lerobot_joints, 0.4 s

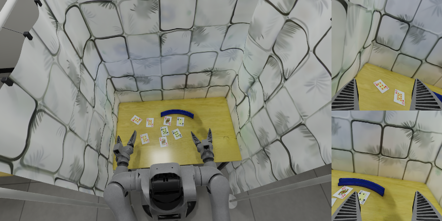R joints -144 0 8 -160 -1 -16 5, 356 -261 219, 94 0 -34, 5 -99 13, 119. L joints 141 -18 -9 -168 -16 30 -12, 359 256 246, 94 0 -34, 11 -94 31, 119. Camera -147 -12 1447, 49 -1 -87, -6 -100 -3
{"right_j1.pos": -144.1, "right_j2.pos": -0.1, "right_j3.pos": 8.4, "right_j4.pos": -160.5, "right_j5.pos": -1.1, "right_j6.pos": -15.6, "right_j7.pos": 5.0, "right_grip.pos": 99, "left_j1.pos": 141.3, "left_j2.pos": -17.8, "left_j3.pos": -8.5, "left_j4.pos": -168.0, "left_j5.pos": -16.0, "left_j6.pos": 29.9, "left_j7.pos": -12.3, "left_grip.pos": 99}

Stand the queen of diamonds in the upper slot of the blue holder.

{"right_j1.pos": -135.4, "right_j2.pos": -10.5, "right_j3.pos": 2.7, "right_j4.pos": -138.4, "right_j5.pos": -33.6, "right_j6.pos": 5.3, "right_j7.pos": -8.6, "right_grip.pos": 82, "left_j1.pos": 141.3, "left_j2.pos": -17.8, "left_j3.pos": -8.5, "left_j4.pos": -168.0, "left_j5.pos": -16.0, "left_j6.pos": 29.9, "left_j7.pos": -12.3, "left_grip.pos": 99}
